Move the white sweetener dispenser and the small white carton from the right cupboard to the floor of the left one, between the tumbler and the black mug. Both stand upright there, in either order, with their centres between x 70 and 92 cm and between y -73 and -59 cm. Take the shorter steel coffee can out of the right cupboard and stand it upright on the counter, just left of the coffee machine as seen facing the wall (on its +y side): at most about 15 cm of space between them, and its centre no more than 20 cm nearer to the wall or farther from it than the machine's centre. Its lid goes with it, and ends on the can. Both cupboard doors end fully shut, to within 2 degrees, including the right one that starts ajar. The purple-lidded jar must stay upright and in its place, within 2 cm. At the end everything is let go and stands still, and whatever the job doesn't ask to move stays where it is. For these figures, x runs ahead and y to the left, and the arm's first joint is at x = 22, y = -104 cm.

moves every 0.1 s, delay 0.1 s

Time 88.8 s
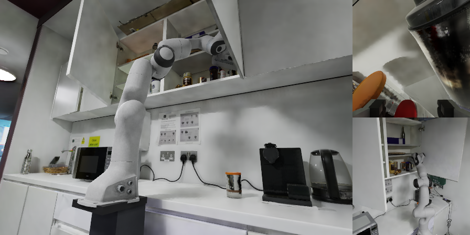C486 R581342529519549585572552453056e474378450

hold
hold
hold
R499498501
R499498501500501501495
R499498500500501501495
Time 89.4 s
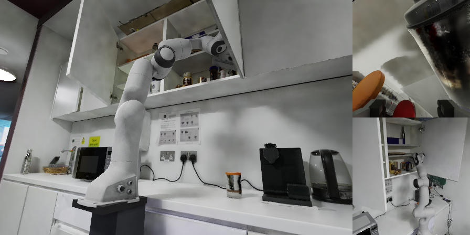C486 R581342529519550584572552453055e475378450

R500498500500501500494
R501497500501501500494
R501497500501501500494
R501497500501501500494
R501498500501500500494
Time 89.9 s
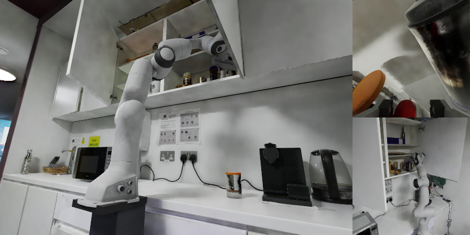C486 R581342529519551584571552453039e475378450

R501499500501500500494
R501500500501500500494
R501500500501500500495
R501500500501500500495
R501500500501500500507
